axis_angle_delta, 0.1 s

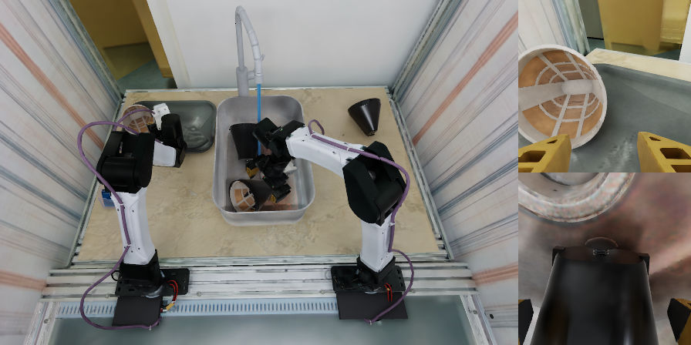R 268 -12 77, -15 33 -93, -77 -63 -9, 92. L 539 363 73, 78 56 -27, 55 -83 -13, 39. Camera -119 0 849, 49 0 -87, -1 -100 -1

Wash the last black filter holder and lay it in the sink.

right position: 0.1 -0.6 4.7; rotation: -0.01 -0.58 0.82 4.2; gripper: 9.2
left gripper: 4.0
